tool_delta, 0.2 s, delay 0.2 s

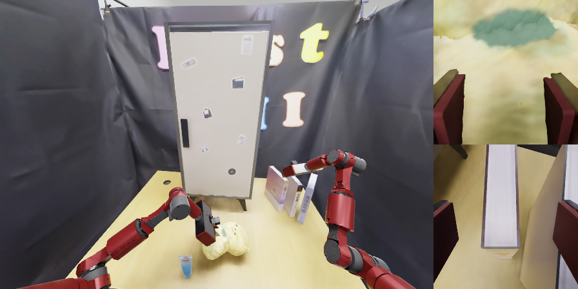R 398 477 670, -16 74 65, 97 0 24, 55. L 8 632 438, 52 85 9, 16 0 -99, 29. Base. Camera 755, 0 41 91, 100 -1 0

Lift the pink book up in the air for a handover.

R498499516499500500490 L493499511500500500471
